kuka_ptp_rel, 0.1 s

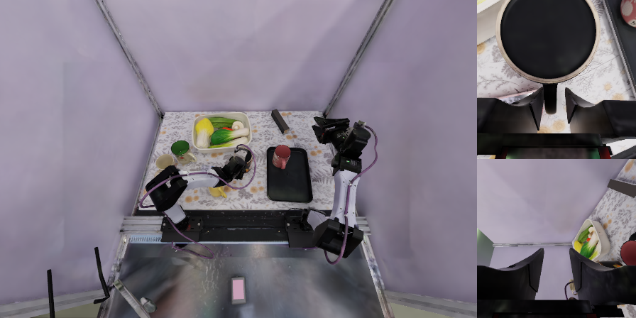R joints -21 59 56 -7 -33 78, 345 -310 373, 97 20 -11, -8 -16 -98, 46. L joints -53 94 47 2 -20 -21, 279 22 64, 69 -32 -66, -40 -92 2, 35. Camera -181 11 972, 51 1 -86, 1 -100 -1

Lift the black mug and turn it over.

R: GRIP(46.4)
L: PTP_REL {A1 0.14, A2 0.71, A3 0.07, A4 0.68, A5 -0.06, A6 0.05}
L: GRIP(36.4)
